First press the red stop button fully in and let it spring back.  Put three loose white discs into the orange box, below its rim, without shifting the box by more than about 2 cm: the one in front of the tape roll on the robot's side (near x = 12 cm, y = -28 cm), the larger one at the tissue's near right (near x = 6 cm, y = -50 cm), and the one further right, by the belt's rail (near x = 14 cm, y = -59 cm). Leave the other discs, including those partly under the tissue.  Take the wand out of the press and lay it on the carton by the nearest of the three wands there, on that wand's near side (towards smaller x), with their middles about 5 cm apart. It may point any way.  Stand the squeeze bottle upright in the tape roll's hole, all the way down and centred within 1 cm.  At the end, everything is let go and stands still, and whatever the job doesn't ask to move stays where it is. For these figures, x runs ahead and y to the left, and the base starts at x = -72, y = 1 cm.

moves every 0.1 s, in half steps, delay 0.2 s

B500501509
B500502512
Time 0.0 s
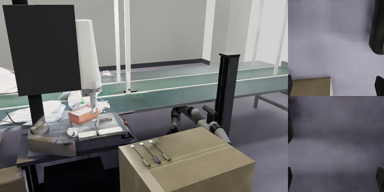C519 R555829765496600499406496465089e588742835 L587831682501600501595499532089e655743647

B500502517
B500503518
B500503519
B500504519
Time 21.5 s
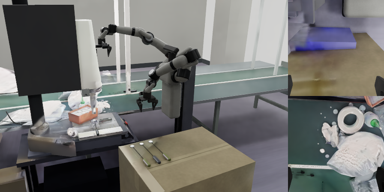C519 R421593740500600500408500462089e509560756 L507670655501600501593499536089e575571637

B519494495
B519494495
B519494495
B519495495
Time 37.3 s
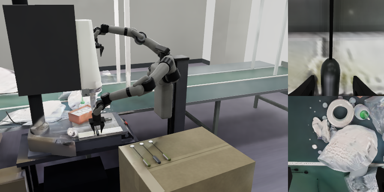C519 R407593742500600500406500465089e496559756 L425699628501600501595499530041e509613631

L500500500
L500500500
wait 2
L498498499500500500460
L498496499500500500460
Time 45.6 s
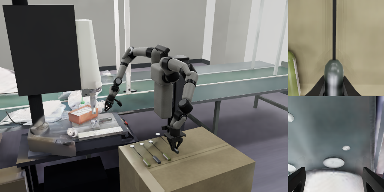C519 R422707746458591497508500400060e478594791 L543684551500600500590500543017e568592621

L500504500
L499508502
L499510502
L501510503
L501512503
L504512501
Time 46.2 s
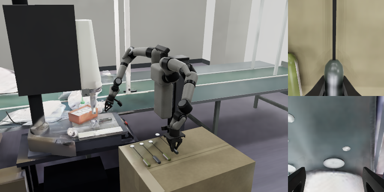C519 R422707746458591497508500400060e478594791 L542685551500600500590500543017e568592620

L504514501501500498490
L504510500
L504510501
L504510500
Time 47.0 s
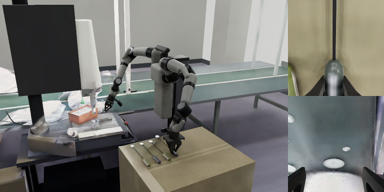C519 R422707746458591497508500400060e478594791 L542689551500600500591500542017e566594619

L504510500
L506510500
L504510500
L504512500
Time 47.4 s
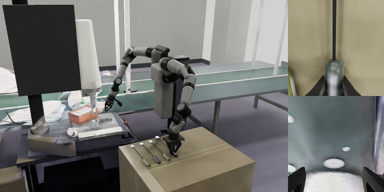C519 R422707746458591497508500400060e478594791 L542690551499600501591500542017e566594619

L500500500500500500490
L500500500
hold
hold
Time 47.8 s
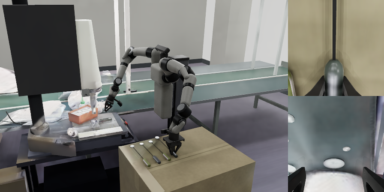C519 R422707746458591497508500400060e478594791 L542690551499600500591501542017e566595619

L503502499500500500522
L503502499500500500522
L502502501501500498519
L500504504
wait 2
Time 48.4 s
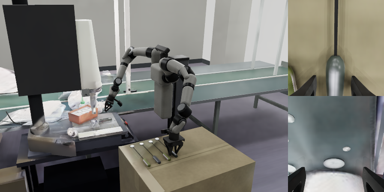C519 R422707746458591497508500400060e478594791 L541690551498600500591502542037e566595619

hold
L501482503
L501464503
L498436499
L498412493496496505500
L500406494496496505500
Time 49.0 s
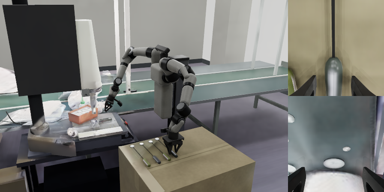C519 R422707746458591497508500400060e478594791 L542686552502600501591497541037e567593620

L493408495500496506500
L491442496500498506500
L488470498499498508500
L496490500
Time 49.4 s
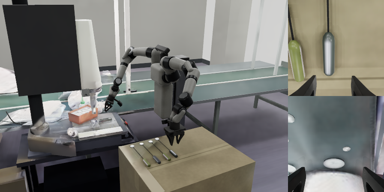C519 R422707746458591497508500400060e478594791 L542672551502600500591498542037e571588623

L493490502
L494490500
L494490500
L497492501
L498494499
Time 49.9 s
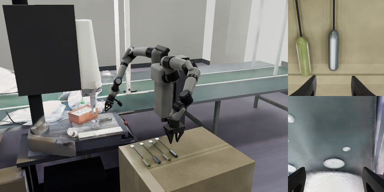C519 R422707746458591497508500400060e478594791 L542671551501600500591499542037e572587623

L498496499
L496496500
hold
hold
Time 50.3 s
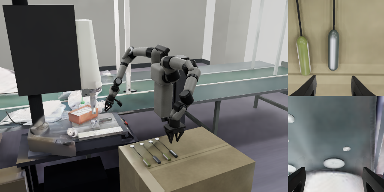C519 R422708746458591497508500400060e478594791 L542671551500600500591500542037e572587624

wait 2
R496500500
R491502501
R490504498
R486500497
R490502492
R491506490
R492506493
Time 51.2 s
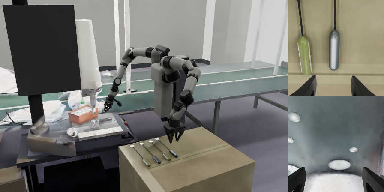C519 R421708747458591498507501400060e477595791 L542671551500600500591500542037e572587624

R494504493
R497502492
R497502490
R495502490
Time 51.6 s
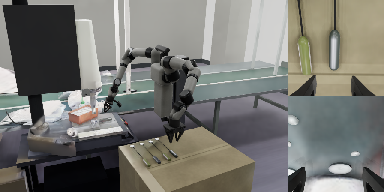C519 R420710748459591499507502400060e476596790 L542671551500600500591500542037e572587624

R495502490
R495502492
R500500500500500500500
hold
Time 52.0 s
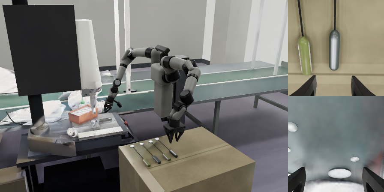C519 R421711748459591499507502400060e476596790 L542671551500600500591500542037e572587624

hold
R498498495
R498494495
R499490497
R494492493
R488494493
R488496491
R483494487
R488494487
R489496489
R493498495
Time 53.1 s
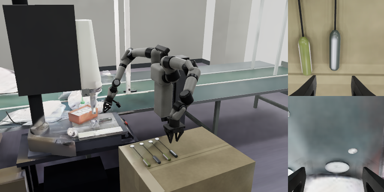C519 R418710746459591498508502400060e475596789 L542671551500600500591500542037e572587624

R497500497
hold
R501498496
R500498496
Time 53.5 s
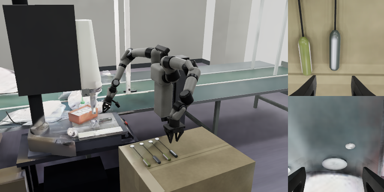C519 R417710746458591498507502400060e475596789 L542671551500600500591500542037e572587624

R500498496
R500496496
hold
hold
R498500499497498501500
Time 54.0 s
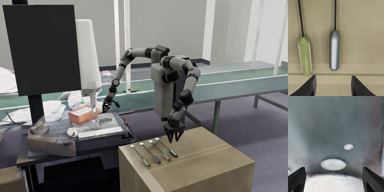C519 R417710746459591498507501400060e475597789 L542671551500600500591500542037e572587624

R498504499495496502500
R500506500
R501508503
R497504503
R500500500
hold
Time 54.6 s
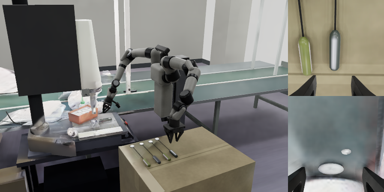C519 R418711745459591496509500400060e474597789 L542671551500600500591500542037e572587624

R500498500
R502496501
R501496503
R499494502
R500498500500500500460
R500502500500500500460
R499502502500500500475
R499500502500500500495
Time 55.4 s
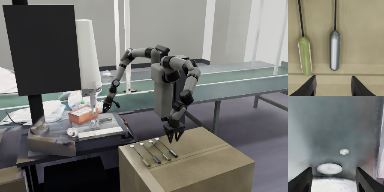C519 R418711745459591496509499400025e474597789 L542671551500600500591500542037e572587624

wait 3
R499500502499500502507
R512480502
R525464501
R525434490
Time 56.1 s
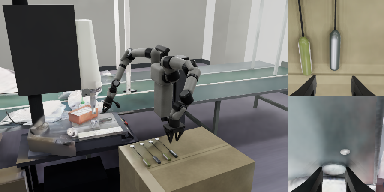C519 R419711744460591495509499400024e476595790 L542671551500600500591500542037e572587624

R511412487
R505398476
R501394468
R497390463
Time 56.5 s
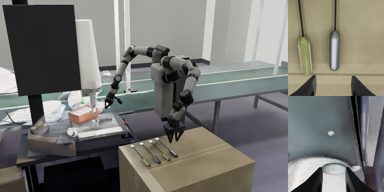C519 R424697741460592495509499400024e481588792 L542671551500600500591500542037e572587624

R498388461
R499396457
R496400449
R490430436503500503500
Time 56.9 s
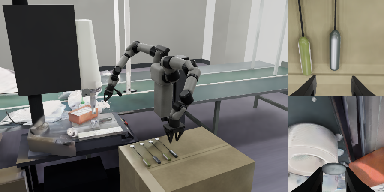C519 R423677733460591495508498400024e486581792 L542671551500600500591500542037e572587624

R488462431
R491484434
R482510446
R474528445
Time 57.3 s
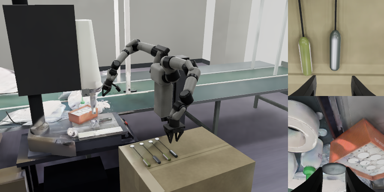C519 R421666720458591496509499400024e484578787 L542671551500600500591500542037e572587623

R478540445
R469536452
R452530458
R449528466
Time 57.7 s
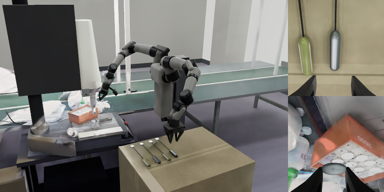C519 R415672710458591496509499400024e476583779 L542671551500600500591500542037e572587623

R447520482
R443510493
R438500500
R460502500
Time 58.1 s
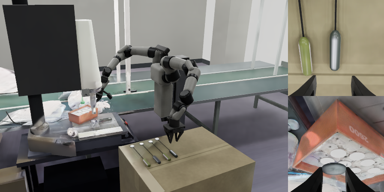C519 R405676706458591497507500400024e469588772 L542671551500600500591500542037e572587623

R479514494
R480520497
R481520499
R485516499502498501500
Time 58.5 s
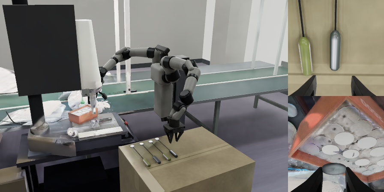C519 R395678707458591497507500400024e466591769 L542671551500600500591500542037e572587623

R489510496
R489506494e494514500
R491506496e495512502
R492510503
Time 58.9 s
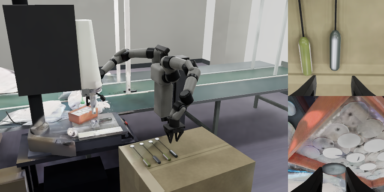C519 R392680706458591497508500400024e465594767 L542671551500600500591500542037e572587623

R491510507
R492508503
R497506497
R500500496
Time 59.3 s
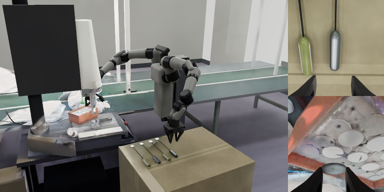C519 R391682708458591498507501400024e464596767 L542671551500600500591500542037e572587623

R500496496
R500496496
R500496496
R500496496
R501496498
R501498498
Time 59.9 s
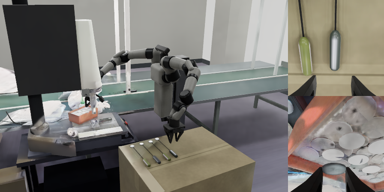C519 R390683708458591498508501400024e464597767 L542671551500600500591500542037e572587623

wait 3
R500498500500500500515
R500498500500500500515
R500498500500500500510
hold
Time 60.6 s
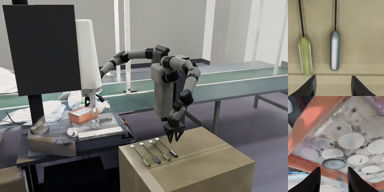C519 R390683707458591498508501400036e464597767 L542671551500600500591500542037e572587623

hold
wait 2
R503474508492510499500
R508448514484520498500
R512450535478530496500
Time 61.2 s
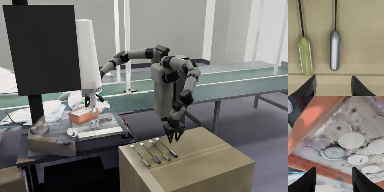C519 R391683707458591497508500400038e464596768 L542671551500600500591500542037e572587623

R508460559479534498500
R515480568478534496500
R522492566479532494500
R523492562477532493500
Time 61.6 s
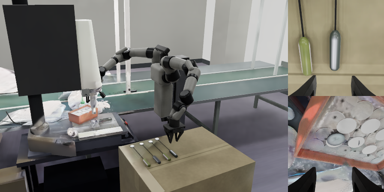C519 R395675713460591489488483402038e469592778 L542671551500600500591500542037e572587623

R522488560476532495500
R520492561476532495500
R520496561477532493500
R522500560477532493500
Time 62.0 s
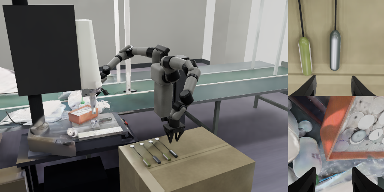C519 R400673723460590482468468411038e476589788 L542671551500600500591500542037e572587624

R523502558477532493500
R525506559477532493500
R522506560477534493500
R523510558477534493500
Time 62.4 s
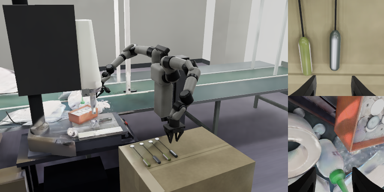C519 R404672732459587474450455426038e484588796 L542671551500600500591500542037e572587624

R523514558477532493500
R525516557478532491500
R525516559478532491500
R525516557478532491500
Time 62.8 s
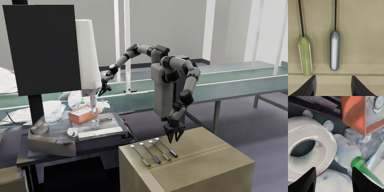C519 R408673741456584468435446447038e491587802 L542671551500600500591500542037e572587624

R527518557478532491500
R527518557478532491500
R526518555478532491500
R526518555478532491500
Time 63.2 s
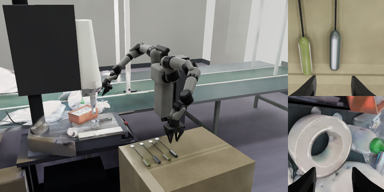C519 R412675751452580464424442470038e497587806 L542671551500600500591500542037e572587624

R528518551475532493500
R527520553475532493500
R527520553476530491500
R526520555476530491500
